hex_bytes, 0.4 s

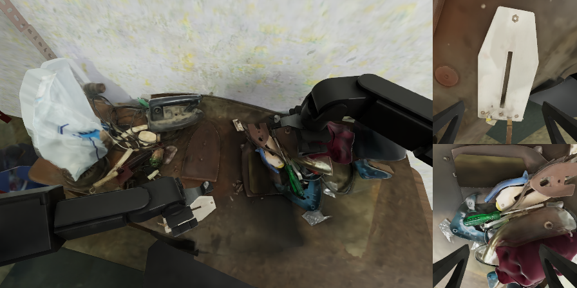R 234 461 278, 0 100 1, 0 -1 100, 85. L -99 589 115, 3 100 1, 44 0 -90, 93. Base. Camera 633, 1 87 50, 100 -1 0

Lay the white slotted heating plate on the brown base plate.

8008008008008008002817F27FA8A08017B78A311C800800800
